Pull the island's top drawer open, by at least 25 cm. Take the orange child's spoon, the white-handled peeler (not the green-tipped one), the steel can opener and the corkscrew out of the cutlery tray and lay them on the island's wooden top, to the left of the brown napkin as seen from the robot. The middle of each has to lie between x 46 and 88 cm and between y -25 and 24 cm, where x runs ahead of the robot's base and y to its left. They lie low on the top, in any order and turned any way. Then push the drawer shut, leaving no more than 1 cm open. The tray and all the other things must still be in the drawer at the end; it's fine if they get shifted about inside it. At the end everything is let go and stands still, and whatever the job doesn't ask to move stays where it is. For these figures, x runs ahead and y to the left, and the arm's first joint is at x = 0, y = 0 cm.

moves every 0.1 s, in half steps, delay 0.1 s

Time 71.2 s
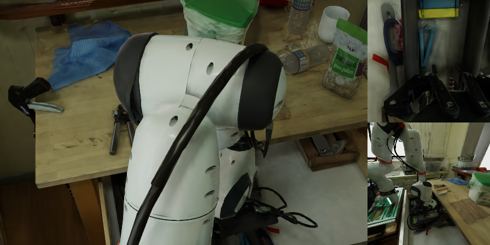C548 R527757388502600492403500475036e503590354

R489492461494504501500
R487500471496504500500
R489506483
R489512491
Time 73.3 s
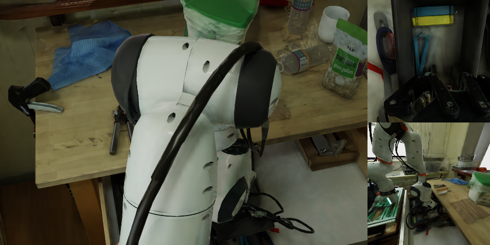C548 R526759385502599490403500477035e502592356

R492498495
R492498495
R492498495
R492498495
R492498495
R492498495
R494498499498504500500
R498498504498506500500
R501498506498510500500
R505500508498512500500
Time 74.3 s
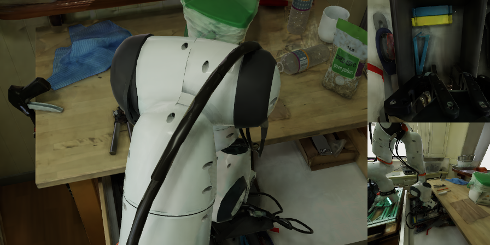C548 R525759386503600491402501480035e502592356

R511500507498512500500
R515502507498514500500
R517502507496514500500
R521502506496514500500
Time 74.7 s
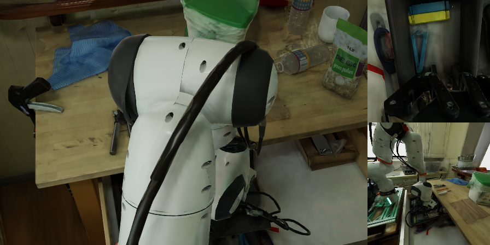C548 R525759387503600491401501485035e501592356

R520500504496510500500
R520500500496506500500
R522500498
R522500496
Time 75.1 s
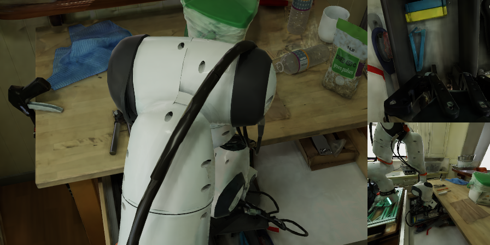C548 R525759389502600491401501489035e501592357

R522486494500498500500
R522470494502494502500
R512456503506486501500
R503444510510482503500
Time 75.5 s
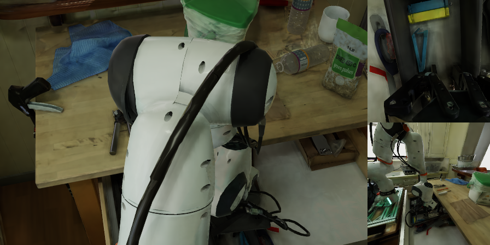C548 R526759389502600491401501489035e501592356

R483440532512478505500
R464442551513474507500
R460452552513476507500
R466460547510478505500
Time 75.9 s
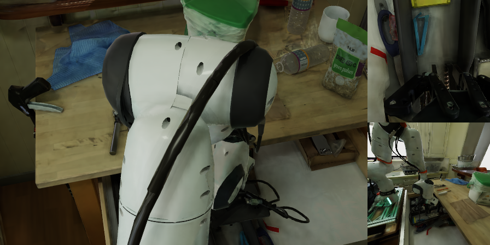C548 R523753395502600496402501481035e500589353

R484470527506486503500
R499478512502490502500
R508484501502492502500
R510484499500492502500
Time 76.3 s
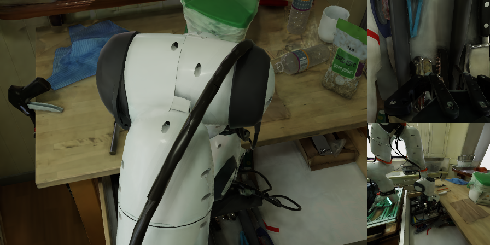C548 R519751400500600499403500476035e499587352

R510486497500494502500
R510486497500494502500
R510486497
R506488497
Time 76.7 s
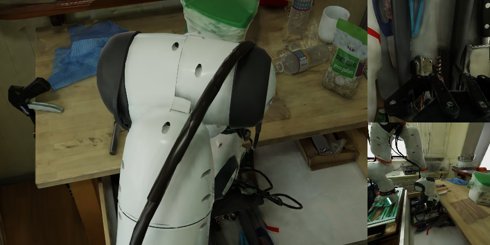C548 R520750400500600499403500474035e499587351

R502492498
R498496496
R496500496
R496502494
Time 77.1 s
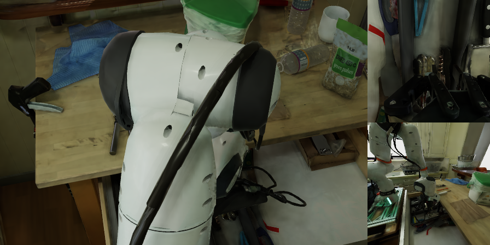C548 R520749400499600499404499473035e500586350

R498502496
hold
hold
hold
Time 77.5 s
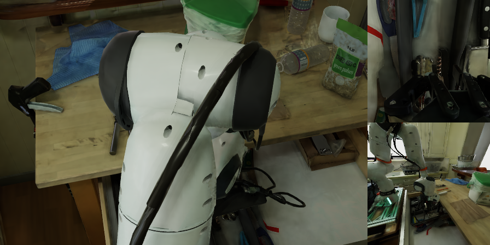C548 R520749399499600499404499473035e500586350

hold
R501504492502498498500
R503508484
R503526484
R503542492
R504542498
R506540503
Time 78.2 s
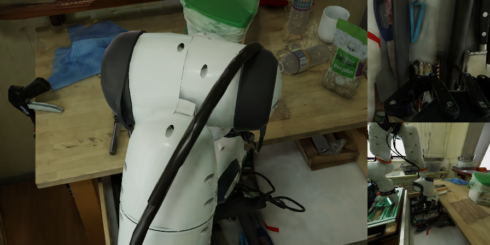C548 R519751397499600499404499472035e501587350

R506538505
R507536509
R507538513
R509540515
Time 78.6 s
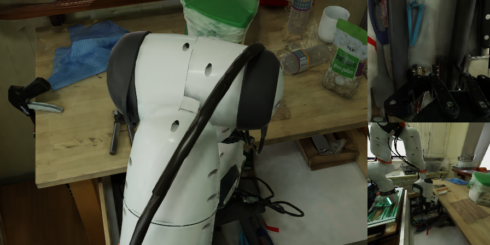C548 R519754396499600498404499472035e502588352

R511542515
R513544515
R511540513
R509538507
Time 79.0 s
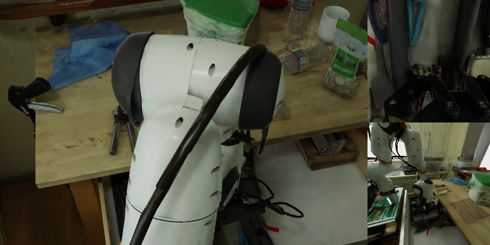C548 R520756397500600499404499472035e503590354

R504534506
R502530504
R500528504500498500465
R500528504500498500465
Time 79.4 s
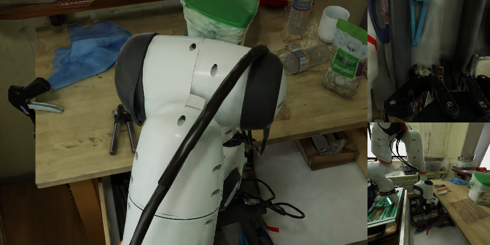C548 R520757397500600500404500472032e504591355

R500526504500500500469
R503520506500500500477
R504520504500500500477
R504518502500500500477
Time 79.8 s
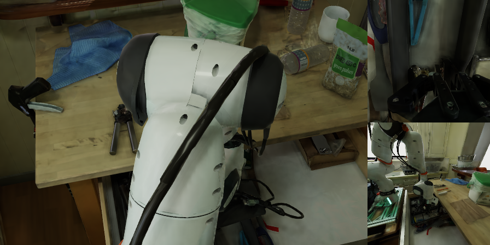C548 R520758398500600500404500471024e504592356

R504518500
R504518500
R504518500
R504518500
